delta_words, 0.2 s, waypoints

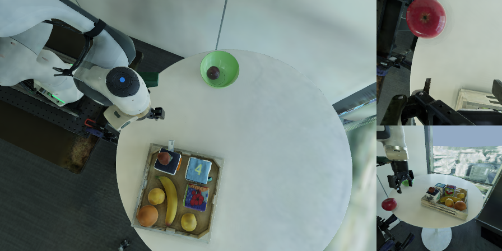R -155 850 212, -4 100 2, 100 4 -7, 88. Camera 977, 0 98 21, 100 0 0

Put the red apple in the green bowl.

R left 18 up 3 away 37 tipnear 1 tipright 2
